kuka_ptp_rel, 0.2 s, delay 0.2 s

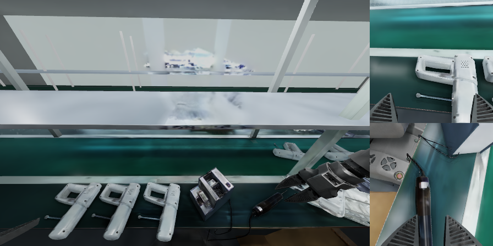R joints -121 -67 64 -102 7 31 77, 288 -438 145, 14 36 -92, 92 29 26, 39. L joints 124 9 -74 -133 -40 37 -37, 178 619 170, 69 15 -70, 12 -99 -10, 118. Base. Camera 44 25 665, 86 -1 -51, -1 -100 1

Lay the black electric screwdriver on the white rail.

R: PTP_REL {A1 -0.03, A2 -0.13, A3 0.02, A4 0.21, A5 -0.66, A6 0.74, A7 -0.14}
R: GRIP(40.3)
L: GRIP(120.0)
